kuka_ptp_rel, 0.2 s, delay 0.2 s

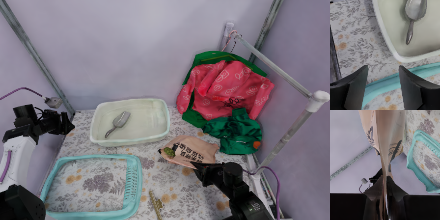R joints 14 31 33 -31 -11 110, 223 -179 230, 79 40 -47, -57 18 -80, 5. L joints 21 94 88 -34 31 20, 438 397 256, 80 -22 -56, -25 -97 2, 48. Camera -54 -48 873, 67 -3 -74, -5 -100 -1

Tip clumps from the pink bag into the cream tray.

R: PTP_REL {A1 0.09, A2 -0.01, A3 0.01, A4 0.03, A5 0.18, A6 0.09}
R: GRIP(0.0)
L: GRIP(49.1)
